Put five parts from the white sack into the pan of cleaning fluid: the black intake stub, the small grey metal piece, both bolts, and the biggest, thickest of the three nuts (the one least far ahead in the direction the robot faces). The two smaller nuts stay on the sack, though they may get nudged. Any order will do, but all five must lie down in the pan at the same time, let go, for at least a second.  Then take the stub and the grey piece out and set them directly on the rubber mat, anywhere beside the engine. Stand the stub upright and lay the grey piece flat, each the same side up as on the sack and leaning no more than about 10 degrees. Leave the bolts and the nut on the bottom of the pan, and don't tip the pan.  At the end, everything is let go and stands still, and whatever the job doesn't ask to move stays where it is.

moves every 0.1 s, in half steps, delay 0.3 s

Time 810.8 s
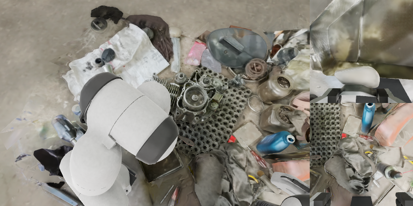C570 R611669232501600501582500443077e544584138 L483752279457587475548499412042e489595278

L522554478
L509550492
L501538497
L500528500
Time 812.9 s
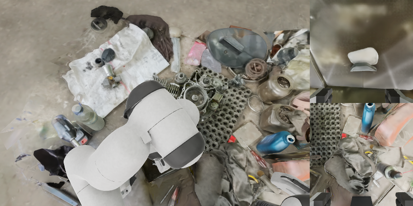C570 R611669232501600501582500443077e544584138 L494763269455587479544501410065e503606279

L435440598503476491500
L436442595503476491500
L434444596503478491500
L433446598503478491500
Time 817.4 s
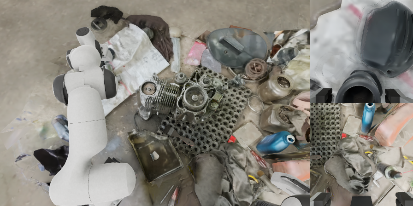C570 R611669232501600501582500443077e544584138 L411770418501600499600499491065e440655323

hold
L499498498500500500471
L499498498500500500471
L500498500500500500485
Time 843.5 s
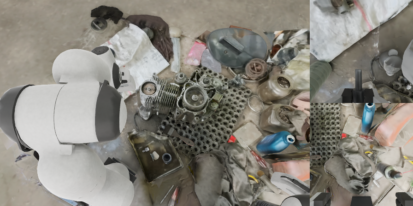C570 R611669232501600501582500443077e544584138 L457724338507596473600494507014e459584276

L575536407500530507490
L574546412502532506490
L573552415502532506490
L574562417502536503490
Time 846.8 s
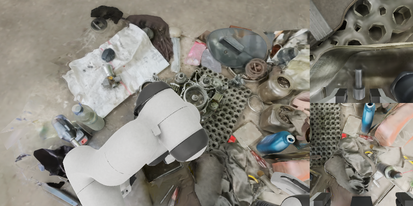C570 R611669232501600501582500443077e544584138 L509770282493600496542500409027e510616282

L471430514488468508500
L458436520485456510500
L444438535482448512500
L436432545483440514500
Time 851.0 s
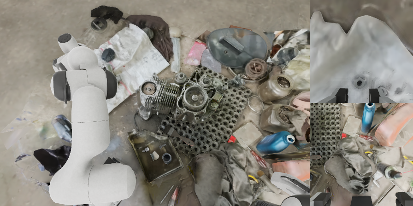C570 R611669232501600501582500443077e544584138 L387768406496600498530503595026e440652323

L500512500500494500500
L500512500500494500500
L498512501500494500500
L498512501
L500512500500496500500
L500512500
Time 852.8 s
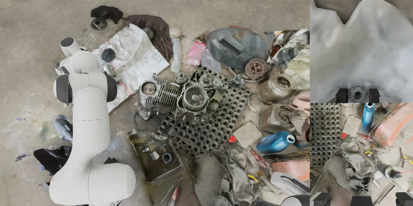C570 R611669232501600501582500443077e544584138 L386776406496600498523503597026e439659323

hold
L502504499500500500481
L502504499500500500481
L500504500500500500491
L500504500500500500491
L500504500500500500491
hold
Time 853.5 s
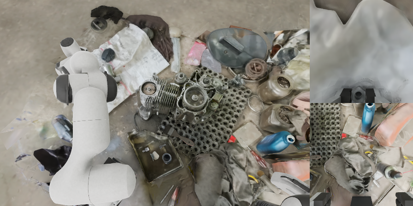C570 R611669232501600501582500443077e544584138 L387776406496600498523502597017e439659323

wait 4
L500488500
L500472500
L506450494497504499490
L511440488496506501490
L535438462491518501490
L555438442489530502490
L577434420488538501490
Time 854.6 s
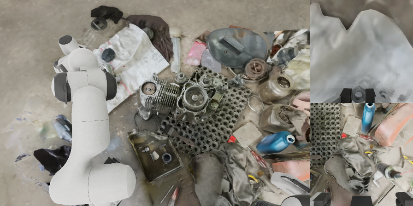C570 R611669232501600501582500443077e544584138 L387770406497600498525503597017e441653322

L583432411486544500490
L582434407483546497490
L582434410485548496490
L580434411487548492490
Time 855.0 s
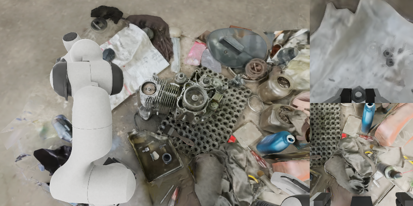C570 R611669232501600501582500443077e544584138 L400757394495599491548510587017e450633319

L579432409488548489490
L579432409488550486490
L580432411487550484490
L582436410490548485490
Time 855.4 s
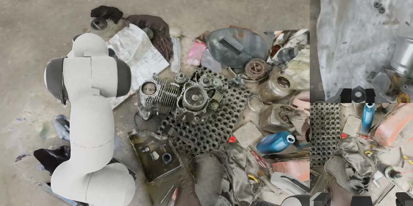C570 R611669232501600501582500443077e544584138 L418744375496598482577515562017e458612309

L581440408492548484490
L581450401492548484490
L578456398493548486490
L577476396493546490490
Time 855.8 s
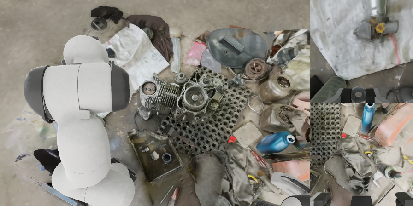C570 R611669232501600501582500443077e544584138 L436731357499597475596508527017e460595292

L578490390494544494490
L573514389493538500490
L568528390493534504490
L562544394496534508490
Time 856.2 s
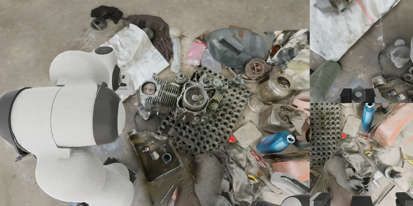C570 R611669232501600501582500443077e544584138 L454723335498595469600499490017e459584275

L562552399497532509490
L562562401496532508490
L561570407496534508490
L563576415498542501490
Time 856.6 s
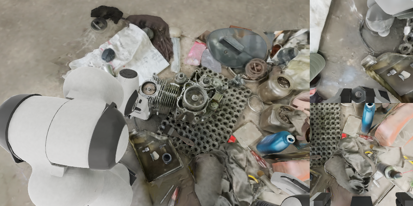C570 R611669232501600501582500443077e544584138 L469730311486593467593501463017e463582270

L565578421501548494490
L561570443504552488490
L556564458506558484490
L548552478508554480490
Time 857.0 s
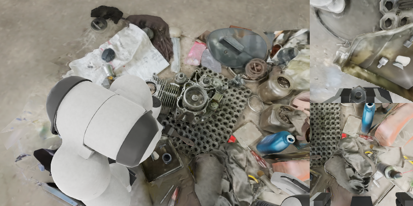C570 R611669232501600501582500443077e544584138 L482745291474592471577502436017e478589276

L539546486509550482490e580556497
L526540499509542484490
L522538504509534489490
L513546506507520493490
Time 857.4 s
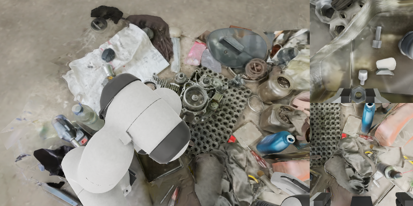C570 R611669232501600501582500443077e544584138 L494758282477596486544497410017e497601279

L505554504505510497490
L499546506
L500530507
L501512504
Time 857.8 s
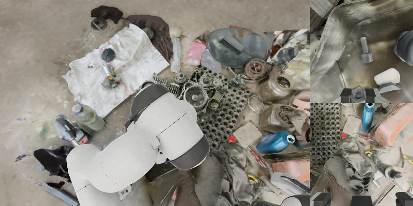C570 R611669232501600501582500443077e544584138 L499767282483598495523499403017e510612277

L498508501
L498506501
hold
hold
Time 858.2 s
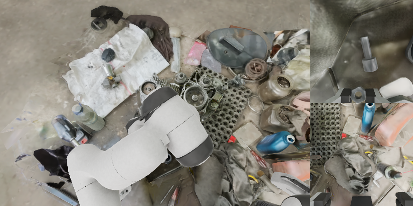C570 R611669232501600501582500443077e544584138 L499772282484599496522499402016e515619279

hold
hold
R490510507498500501488 L499500503501500502514
R481522511499500503488 L499500503500500500511
R459546525498502504500 L498484501500500500510
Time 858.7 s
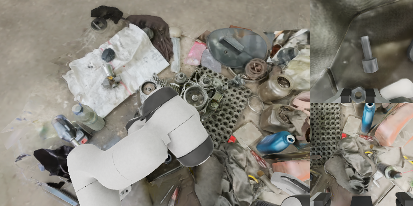C570 R611669232501600501582500443077e544584138 L499773282484599496522499403016e515620279

R447560533496502505500 L498468501
R428580543493502507500 L497450499498498501500
R421588548492504510500 L494448499497496502500
R417594548492504510500 L482456495493484507500
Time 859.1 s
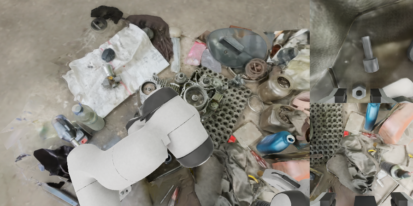C570 R605675235499600499582501442065e547582141 L499771283483599496523500403027e514618279

R415592549491504508500 L472466494489472512500
R413588546491504508500 L458464499484458520500
R410586545490504507500 L450456507484448523500
R409586544493506504500 L438444522487444523500
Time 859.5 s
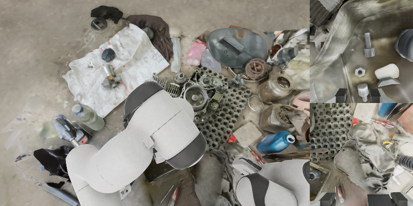C570 R588694244492599493580502440065e555578156 L496762282480598491531498405026e504606278

R405584541497506502500 L433440533492442524500
R400582538499508498500 L429434552497442521500
R399578536501508497500 L431428570502444518500
R395576534506506494500 L430424590507450510500
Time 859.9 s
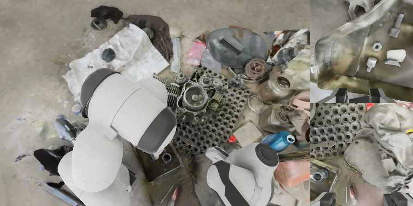C570 R568713253487598487578502438065e562578179 L484752285471591472567499426026e484595282

R396574531506508491500 L433426595511456505500
R395572526509508489500 L443432598512464497500
R397570530509508489500 L445434599513468494500
R411566525509506489500 L457440594512474489500
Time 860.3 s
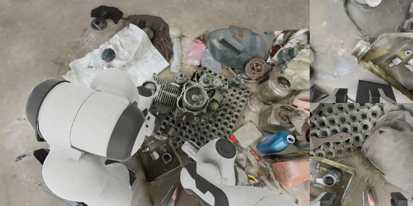C570 R546729260489599489575501433065e563585201 L469737301475590464591509459026e468585274

R423560522509506489500 L464448584511480488500
R444550518509506492500 L475462564511486488500
R460544512507504493500 L479468552509490489500
R482534509504502495500 L486478533504494492500
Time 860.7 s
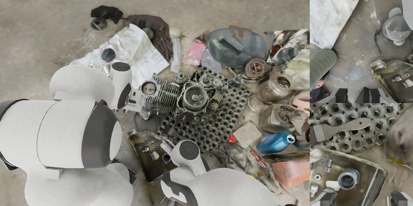C570 R525744265496600495571500430065e552596216 L459723322488594469598507482026e458581268

R493526507 L491484523503496493500
R499512503 L495494511
R501504502
hold
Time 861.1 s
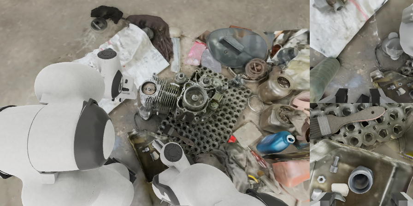C570 R517752266500600499570499428065e541603221 L455717332497596474599501489026e455580266

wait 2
R498510501
R498522501
R497544502
R497556502503500501500
R497554502
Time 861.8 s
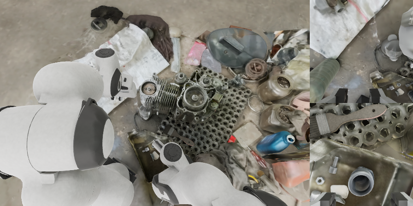C570 R517754267500600499569499428065e540605222 L455717333498597474599499490026e455580266

R497546502
R498530504
R501520504
R501510502
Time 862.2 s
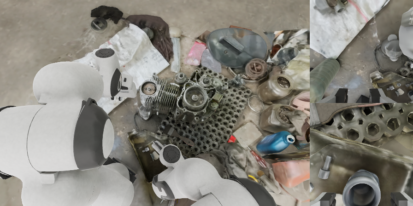C570 R517764266500600500570500428065e536613227 L455717333498597474599499490026e455580266

hold
hold
hold
hold
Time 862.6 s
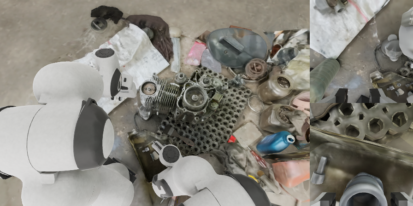C570 R517768267500600500569500428065e535617229 L455717333498597474599499490026e455580266

R500500500500500500470
R500498500500500500470
R500498500500500500486
R500498500500500500491
R500498500500500500491
R500498500500500500491
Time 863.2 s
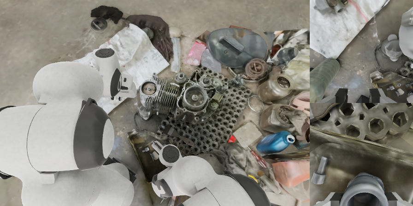C570 R516768267500600501569500428046e535616229 L455717333498597474599500490026e455580266

R500484500
R500470500
R501446497
R501436497
R518438509498490501490
R536448522497482499490
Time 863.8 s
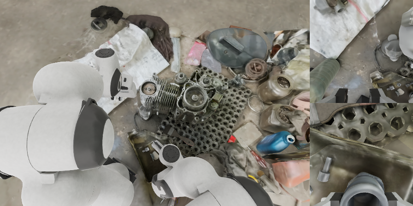C570 R516764267500600501569501428046e537613227 L455717333498597474599500490026e455580266

R576464543498470501490
R595472552498458501490
R614486552499452503490
R618496547501448502490
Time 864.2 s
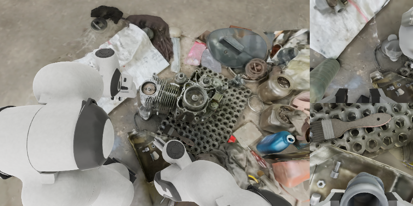C570 R522752271500600500577500436046e544604223 L455717333498597474599500490026e455580266

R618508532501450502490
R620518526503452501490
R623522526506452501490
R621524527506454501490
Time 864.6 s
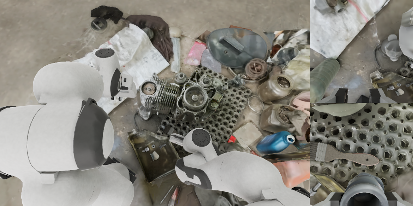C570 R546749281500600501595501468046e562603225 L455717333498597474599500490026e455580266

R615520543503458501490
R609518560500460500490
R593514571496466498490
R580516569496472498490
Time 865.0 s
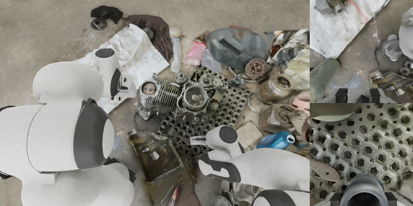C570 R573753287499600503600501504046e580608227 L455717333498597474599500490026e455580266

R553522561497478499490
R543530551496484501490
R523542528497492499490
R510546515
